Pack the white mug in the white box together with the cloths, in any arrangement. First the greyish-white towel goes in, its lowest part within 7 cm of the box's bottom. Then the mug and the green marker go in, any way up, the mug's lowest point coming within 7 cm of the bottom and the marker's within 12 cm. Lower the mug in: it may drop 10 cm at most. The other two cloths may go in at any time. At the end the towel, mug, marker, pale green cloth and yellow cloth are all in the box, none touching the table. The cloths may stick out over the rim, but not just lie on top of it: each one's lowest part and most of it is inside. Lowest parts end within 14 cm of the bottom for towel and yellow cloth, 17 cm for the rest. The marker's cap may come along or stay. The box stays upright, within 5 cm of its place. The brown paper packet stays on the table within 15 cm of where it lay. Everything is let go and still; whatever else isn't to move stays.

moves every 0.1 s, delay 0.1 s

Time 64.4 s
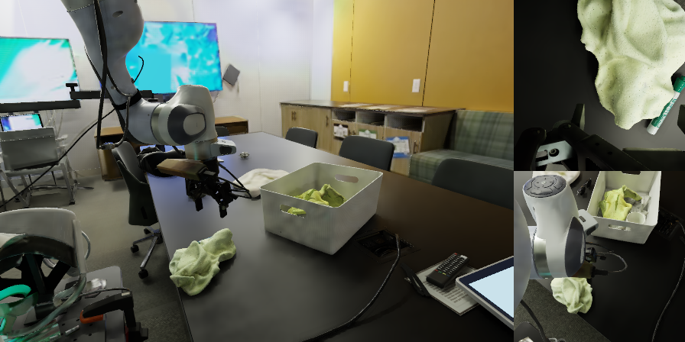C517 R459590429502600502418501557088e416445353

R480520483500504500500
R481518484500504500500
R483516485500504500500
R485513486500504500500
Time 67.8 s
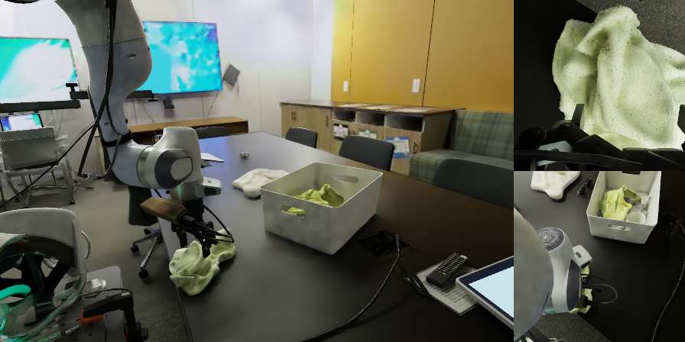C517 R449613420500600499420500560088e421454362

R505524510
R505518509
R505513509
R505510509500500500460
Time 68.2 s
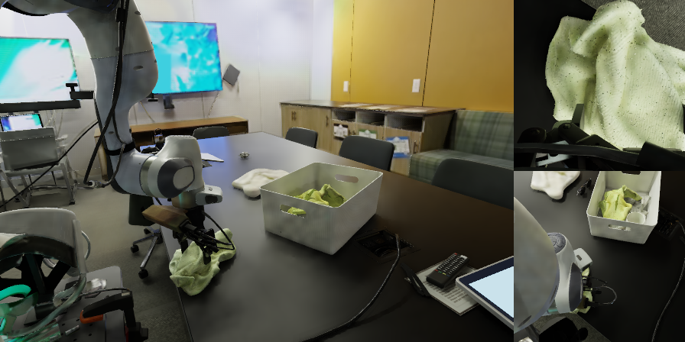C517 R449617420500600499420500560088e422457365

R505508508500500500460
R504507507500500500460
R502506504500500500460
R501504502500500500460
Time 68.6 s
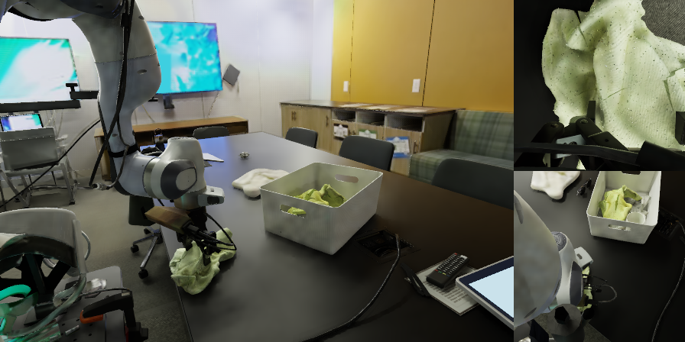C517 R450619422500600500420500560063e423458367

R500503500500500500460
R500502498500500500460
R500501497500500500460
R500500498500500500460
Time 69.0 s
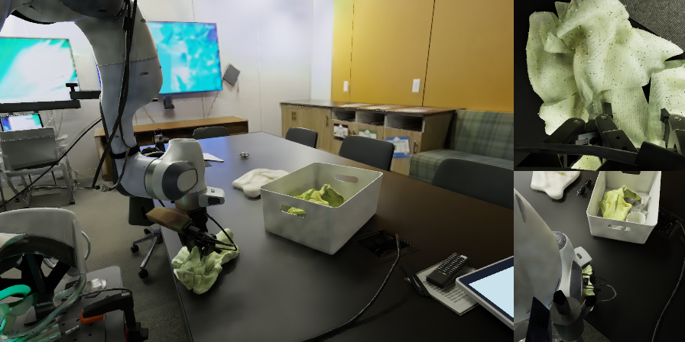C517 R450620423500600500420500560041e424459367

R500499498500500500460
R499499498
R499499498
R499499498
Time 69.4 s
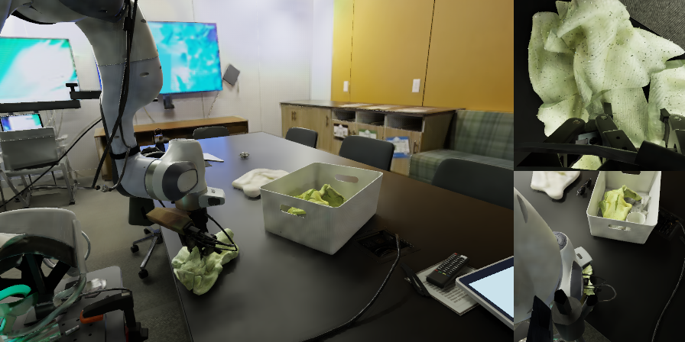C517 R451620423500600500420500560041e424459367

R499499498
R502487495
R506475492
R508452490
R509430488
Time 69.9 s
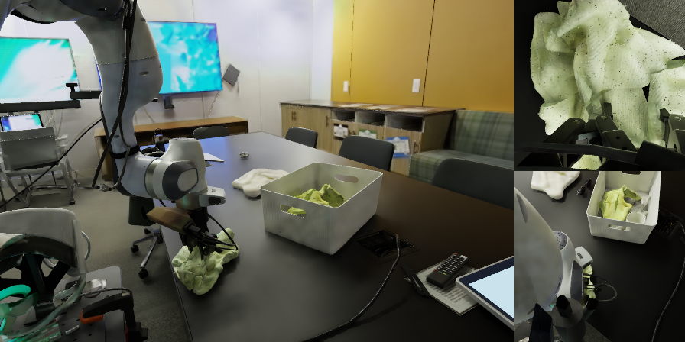C517 R452618423500600500420500560041e423458366

R507414491
R501428492
R497426494
R500428500501499501490
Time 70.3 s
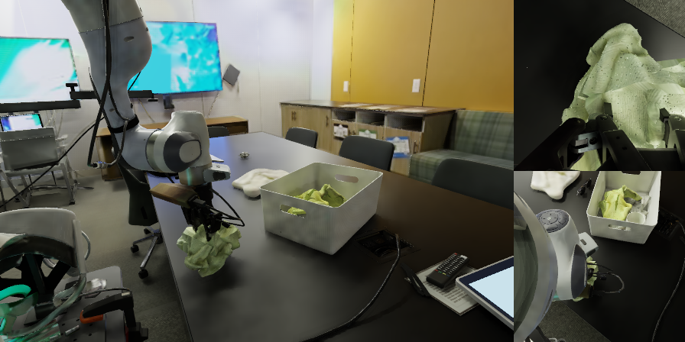C517 R457598423502600500421502561041e418448354

R506425507502499501490
R515422515503498500490
R522422522503498499490
R527424528504498499490
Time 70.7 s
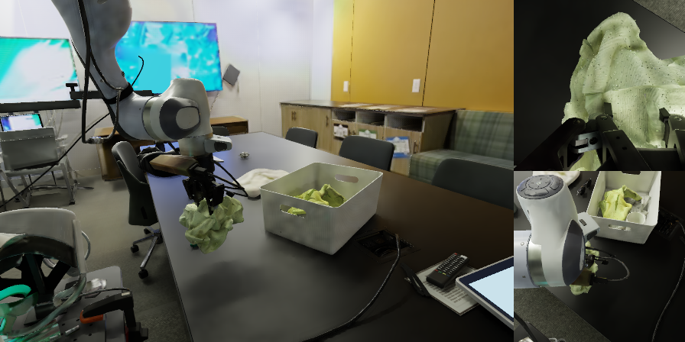C517 R462579426505600502421502561041e411441346

R528427532504498499490
R529430534504498499490
R529431535504498499490
R518450526503498501490
